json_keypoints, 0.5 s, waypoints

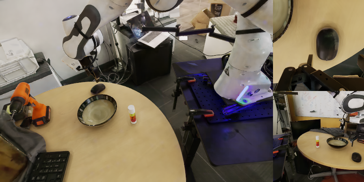R 663 -255 90, 0 0 -100, 65 -76 0, 88. Camera 420 451 641, 0 -71 -70, -99 9 -9
{"arm": {"points": [662.7, -254.3, 210.4, 627.7, -213.7, 90.3, 697.3, -295.9, 90.5]}}

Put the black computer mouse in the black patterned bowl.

{"arm": {"points": [656.9, -251.9, 138.0, 622.5, -211.0, 17.8, 691.6, -294.0, 18.3]}}
